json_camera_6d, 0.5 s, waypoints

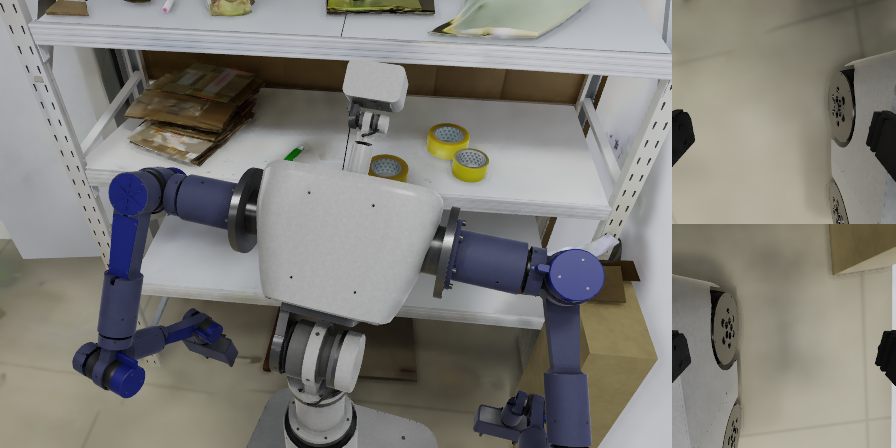R 443 581 1565, 5 59 81, 97 18 -19, 82. L -355 410 1738, 9 57 81, 93 24 -27, 76. Base. Camera 981, 0 -73 -69
{"right": {"position": [0.443, 0.581, 1.565], "rotation": [0.254, -0.789, 0.560, 0.966, 0.179, -0.186], "gripper": 0.082}, "left": {"position": [-0.355, 0.410, 1.738], "rotation": [0.352, -0.784, 0.512, 0.932, 0.239, -0.274], "gripper": 0.076}, "base": [0.000, 0.000, 0.000]}

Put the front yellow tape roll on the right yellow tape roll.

{"right": {"position": [0.392, 0.457, 1.569], "rotation": [0.069, -0.901, 0.429, 0.998, 0.064, -0.025], "gripper": 0.069}, "left": {"position": [-0.315, 0.306, 1.699], "rotation": [0.477, -0.851, 0.219, 0.836, 0.363, -0.412], "gripper": 0.056}, "base": [0.000, 0.000, 0.000]}
